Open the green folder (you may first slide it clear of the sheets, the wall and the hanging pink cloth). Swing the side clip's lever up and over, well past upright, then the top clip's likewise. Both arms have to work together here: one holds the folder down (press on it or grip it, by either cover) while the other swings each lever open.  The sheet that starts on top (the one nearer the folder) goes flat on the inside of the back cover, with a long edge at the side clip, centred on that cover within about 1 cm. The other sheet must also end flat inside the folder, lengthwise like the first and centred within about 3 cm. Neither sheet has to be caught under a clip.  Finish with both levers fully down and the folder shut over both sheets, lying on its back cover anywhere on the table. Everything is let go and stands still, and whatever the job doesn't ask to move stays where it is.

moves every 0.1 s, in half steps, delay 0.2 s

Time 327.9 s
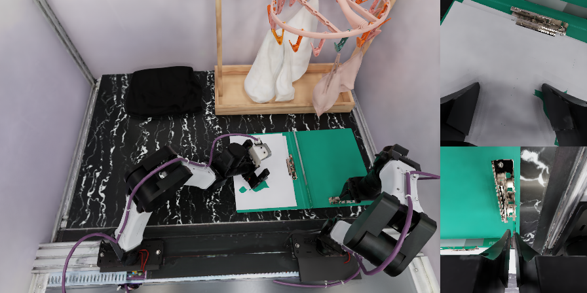C561 R600711315502600498502498400007 L535720350582545536540500409091

R551494510504494488500 L491522504495498508500
R556498511504496483500 L491522504497498508500
R560500511502496478500 L491522504497498508500
R565504511502496471500 L491522504497498508500
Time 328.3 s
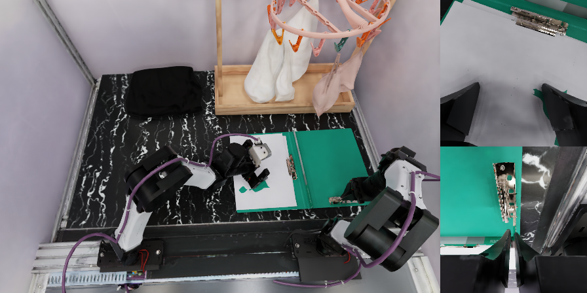C561 R601711315498600500503500400007 L536720350582545536540500409091

R571506511500496468500 L491524504497498508500
R571506511500496468500 L491522504497498508500
R575510511501498465500 L491522504497498508500
R577512511500498461500 L491524504497498508500
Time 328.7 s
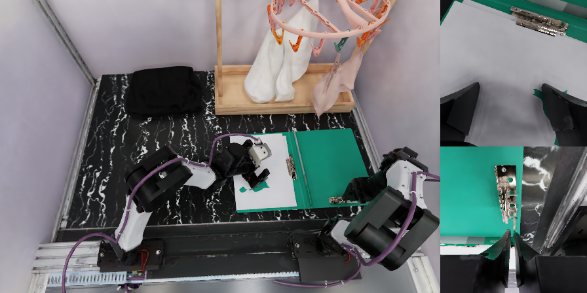C561 R602711315498600501504501400007 L536720350582545536540500409091

R577512511500500461500 L491522504497498508500
R582516511501500459500 L491522504497498508500
R586520512500500457500 L491524504497498508500
R584520512500500457500 L491522504497498508500
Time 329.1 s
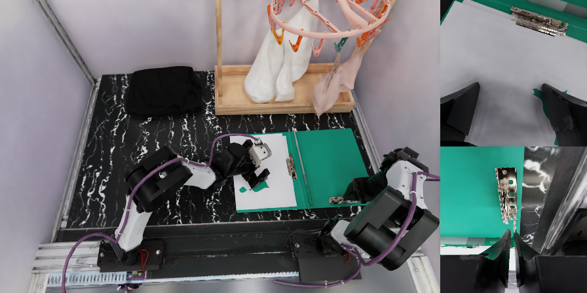C561 R603711315499600501504501400007 L536720350582545536540500409091

R577518511500500461500 L491522504497498508500
R564516509500500468500 L491522504497498508500
R555512509501502474500 L491524504495498508500
R550512508501502476500 L491524504495498508500
